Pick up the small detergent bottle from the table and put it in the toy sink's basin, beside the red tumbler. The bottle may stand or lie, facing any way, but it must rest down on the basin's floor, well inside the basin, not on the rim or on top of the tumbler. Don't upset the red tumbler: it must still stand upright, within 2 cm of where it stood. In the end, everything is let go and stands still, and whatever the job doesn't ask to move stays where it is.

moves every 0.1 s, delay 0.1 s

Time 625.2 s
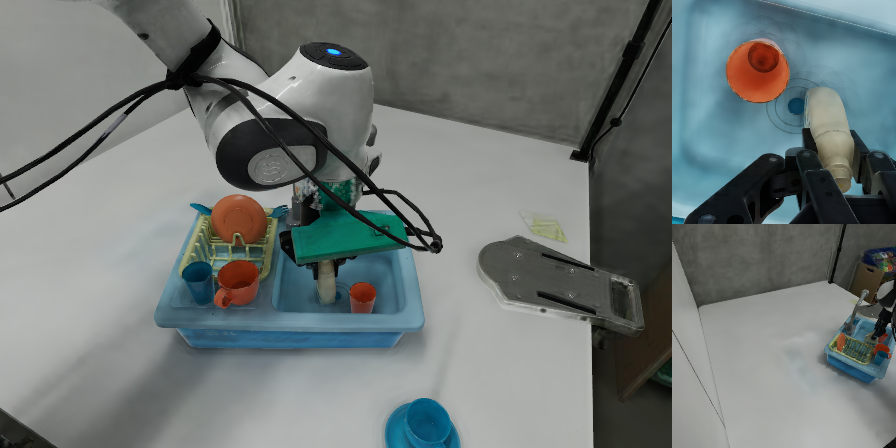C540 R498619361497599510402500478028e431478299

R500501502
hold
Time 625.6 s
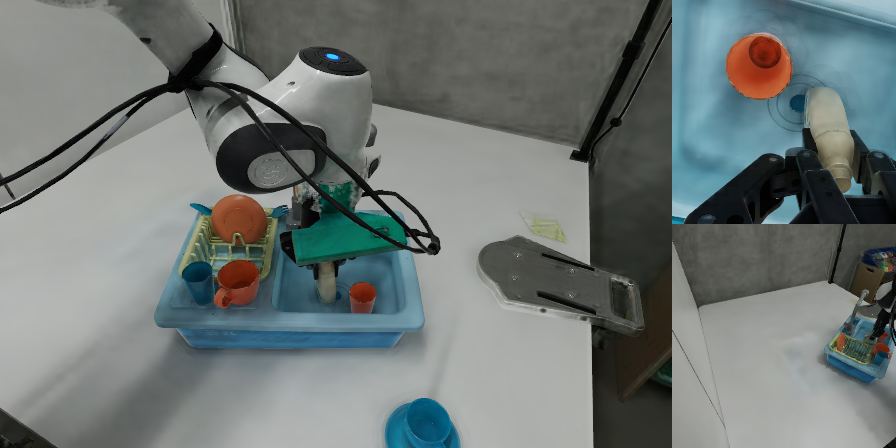C540 R498620362498599511402500478028e431478300

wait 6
R500498499499500500538
R500496499499500500538
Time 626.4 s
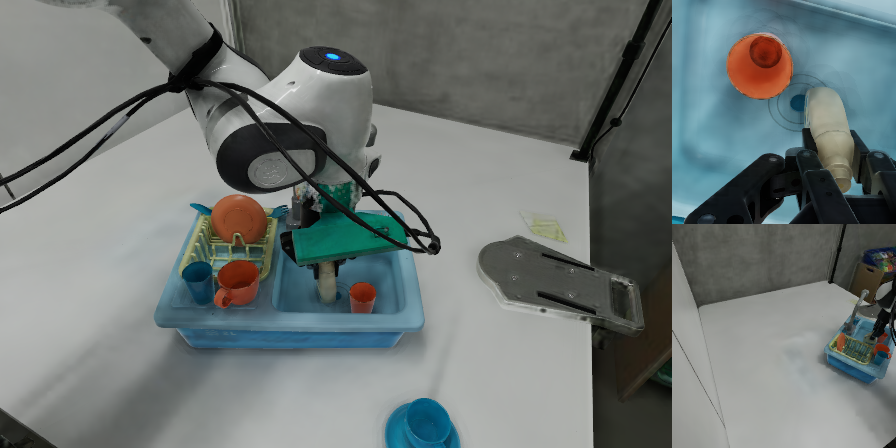C540 R498620362498599511402500478028e431478300

R500496499499500500538
R500496499499500500529
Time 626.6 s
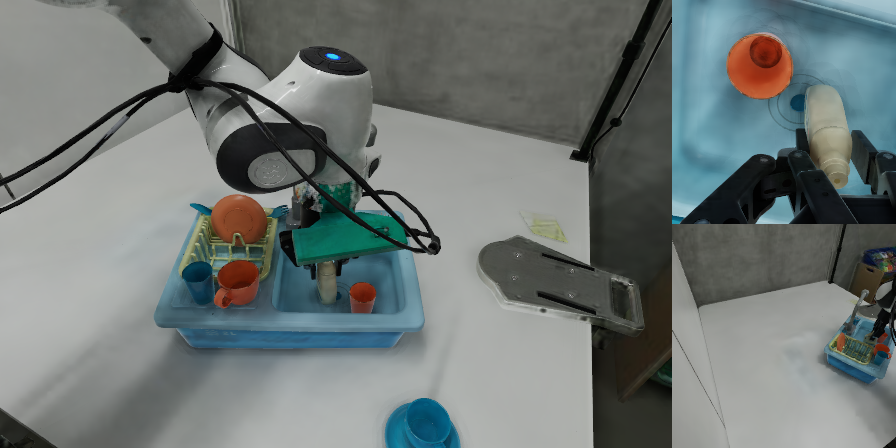C540 R498620362498599511402500478037e431478300

R499492499499500500519
R499487498499500500510
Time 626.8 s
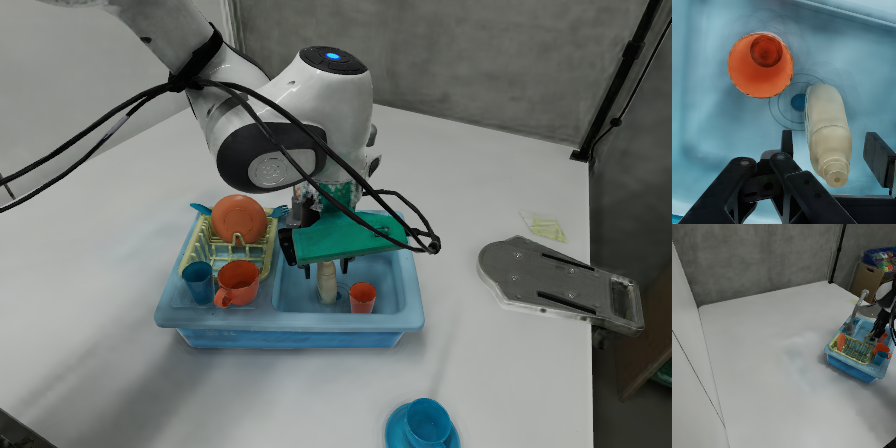C540 R498620362498599511402500478056e431478300

R499468497499500500522
R498450496499500500522
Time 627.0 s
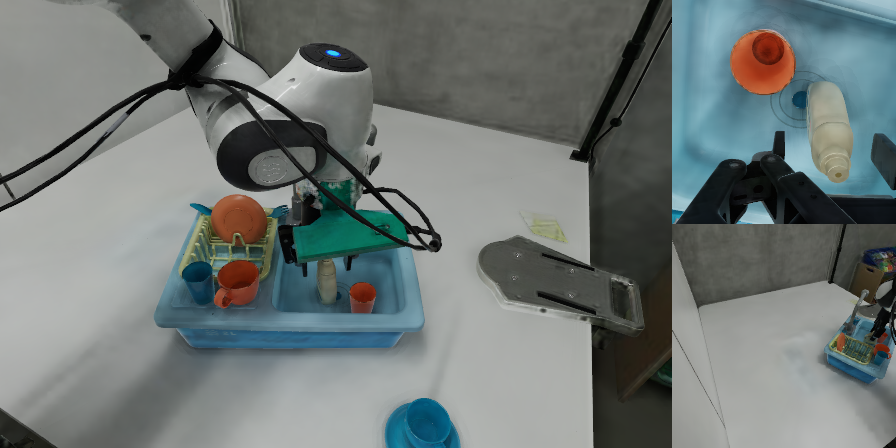C540 R499618362498599512402501478068e431478299

R496439488498500501519
R492433480498500502508
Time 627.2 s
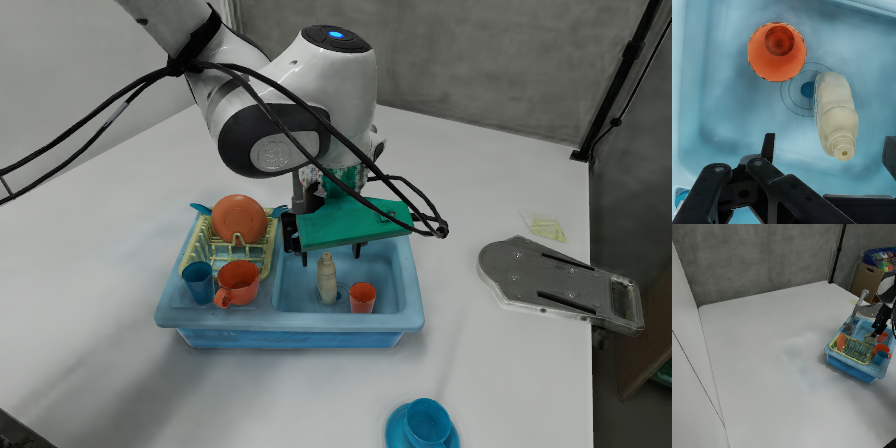C540 R501612364499599513403502478084e429475298

R489451478497501502500
R487471480497501502500
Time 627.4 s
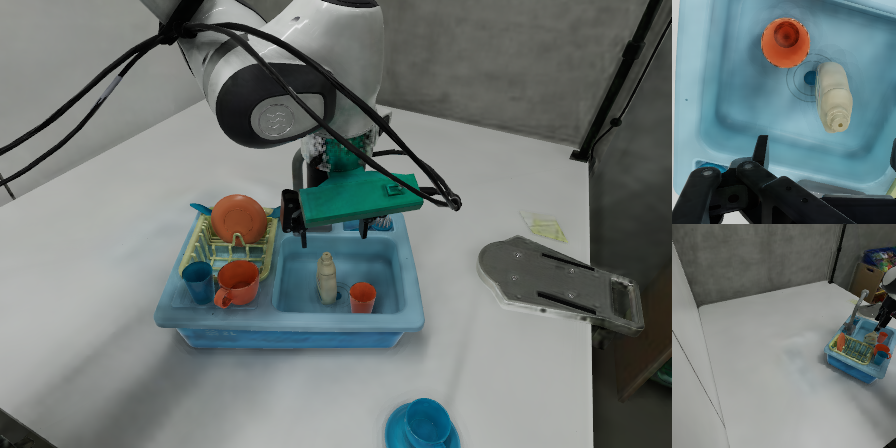C540 R502603363499599514403503477088e427470295

R487489483496501502500
R488499486496501502500
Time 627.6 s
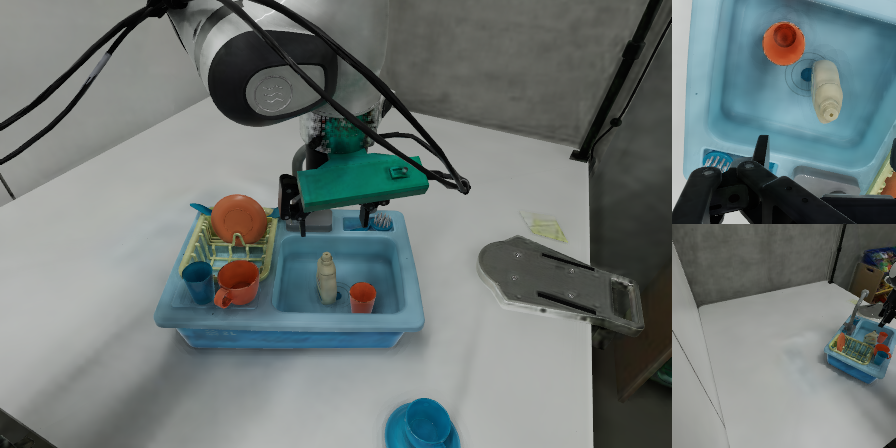C540 R501598362499599515403502477088e426466292

R491502488495501501500
R492500490496501501500
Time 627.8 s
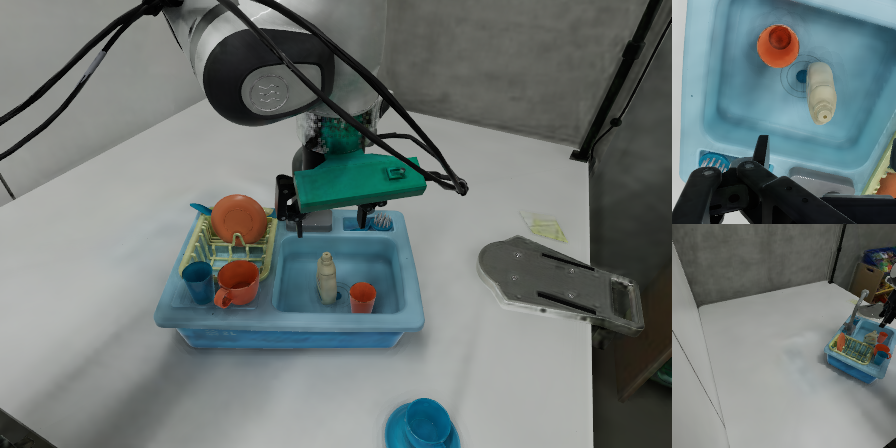C540 R500598361498599514403502477088e426466291

R494499493497501501500
R496497496
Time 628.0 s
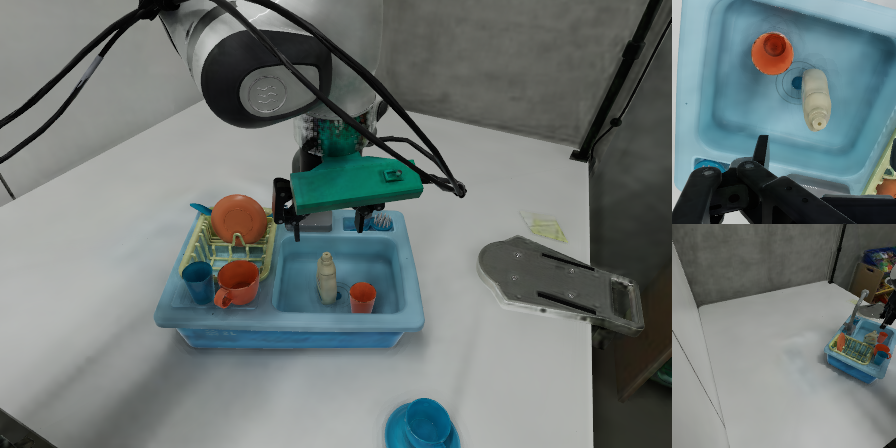C540 R499599359498599512403501478088e425466292

R498497497
R500497498
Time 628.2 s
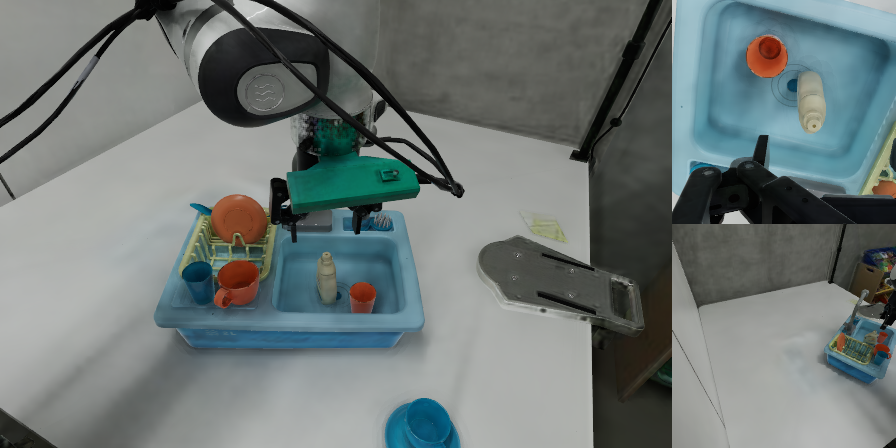C540 R498598359498599511402500478088e425465291

hold
hold
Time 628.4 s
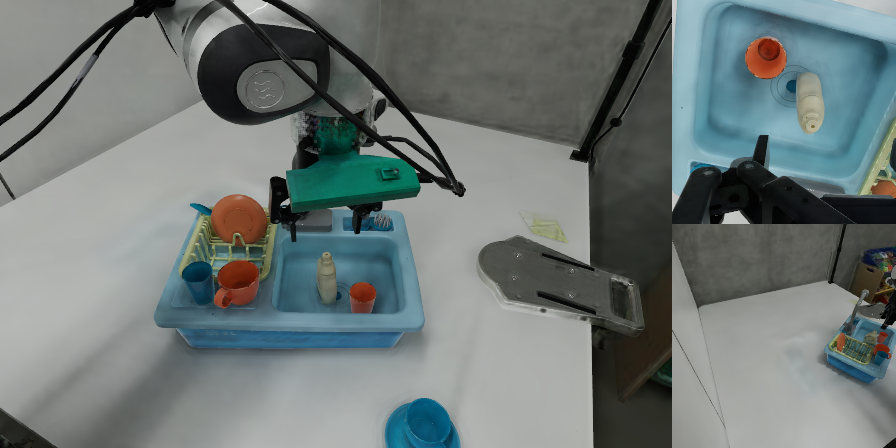C540 R498598358498599511402500478088e425465291

hold
hold
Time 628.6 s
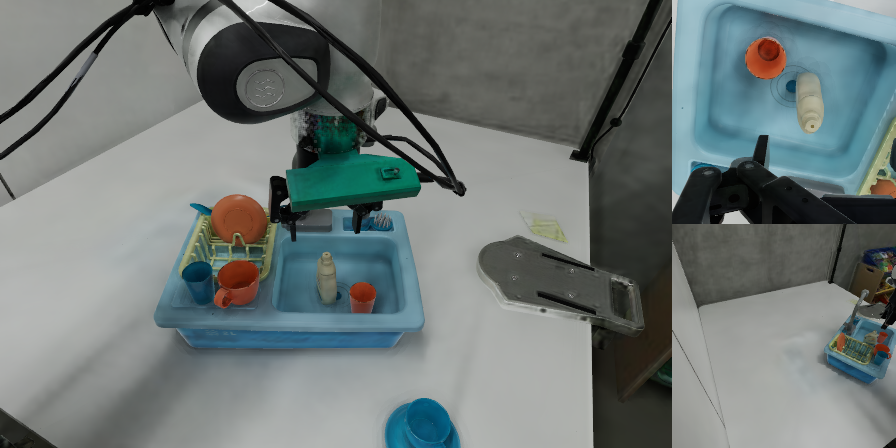C540 R498597358498599511402500478088e425465291

hold
hold
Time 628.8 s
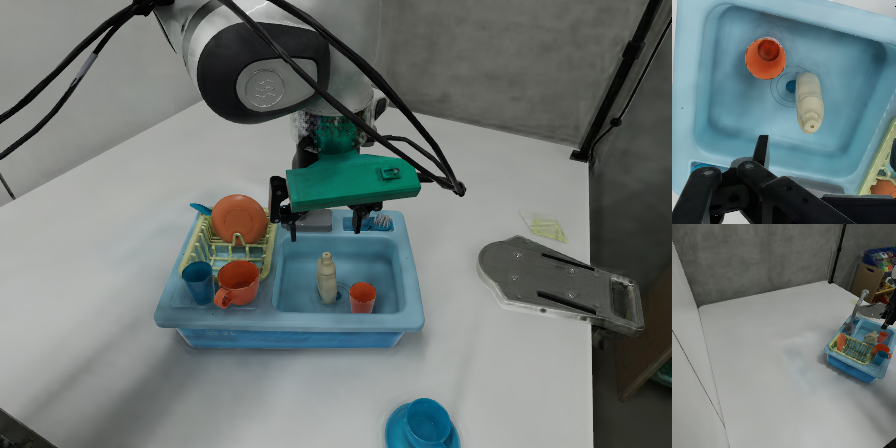C540 R498598358498599511402500478088e425465291

hold
hold
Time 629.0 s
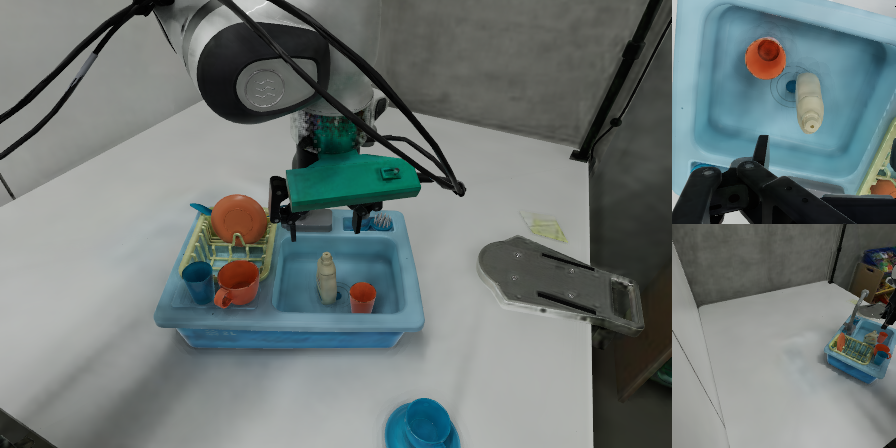C540 R498598358498599511402500478088e425465291

hold
hold
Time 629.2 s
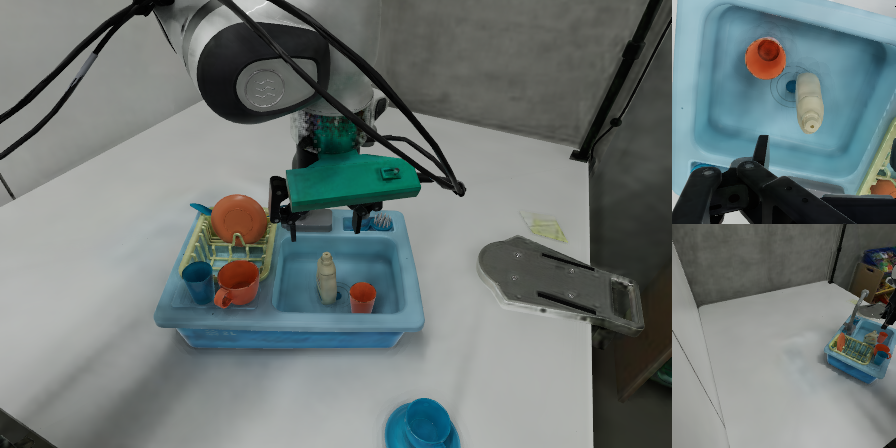C540 R498598358498599511402500478088e425465291

hold
hold
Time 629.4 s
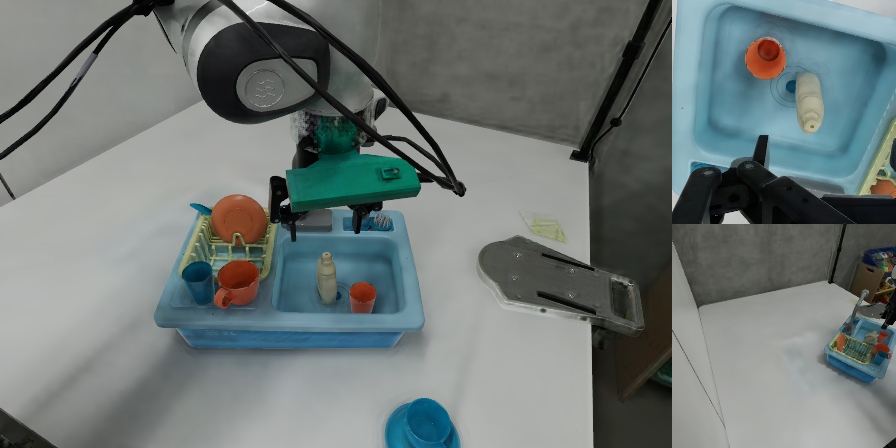C540 R498598358498599511402500478088e425465291

hold
hold
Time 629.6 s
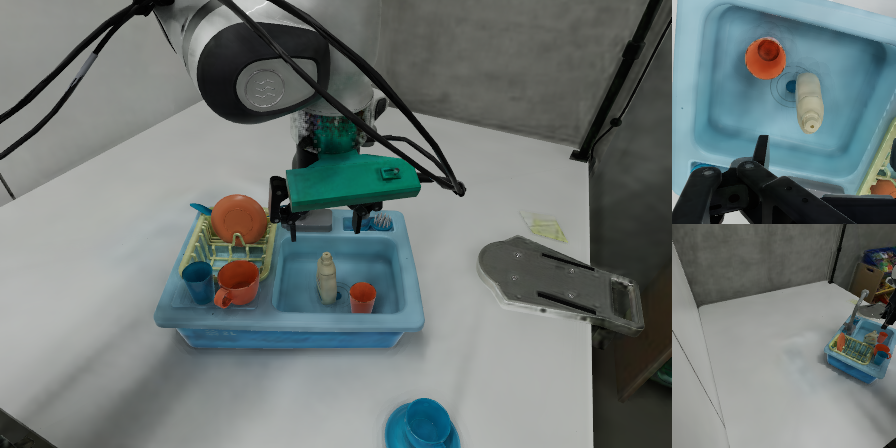C540 R498598358498599511402500478088e425465291

done
